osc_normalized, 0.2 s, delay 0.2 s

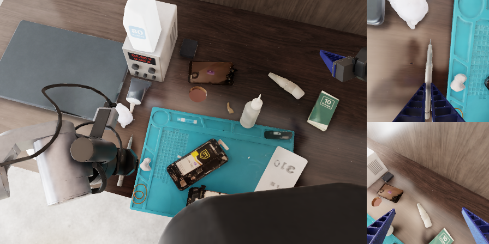R 435 -314 243, 77 24 -60, 26 -96 -5, 103. L 313 152 16, 23 -20 -95, -23 -96 15, 10. Camera 131 32 777, 33 -4 -94, -11 -99 0

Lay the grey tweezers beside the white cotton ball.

[0.000, 0.000, 0.000, 0.000, 0.000, 0.000, -1.00, 0.001, 0.008, 0.000, 0.010, 0.002, 0.001, 0.04]
